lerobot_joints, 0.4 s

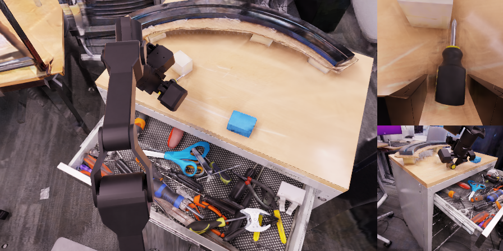R joints 33 130 122 -60 21 43, 477 237 17, 49 -10 -86, -24 -97 -2, 45. Camera 107 -30 591, 45 23 -87, 46 -89 0
{"j1.pos": 32.9, "j2.pos": 130.0, "j3.pos": 122.4, "j4.pos": -59.6, "j5.pos": 20.6, "j6.pos": 42.8, "grip.pos": 52}

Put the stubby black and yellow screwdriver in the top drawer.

{"j1.pos": 32.8, "j2.pos": 129.9, "j3.pos": 122.2, "j4.pos": -59.5, "j5.pos": 20.5, "j6.pos": 42.8, "grip.pos": 0}
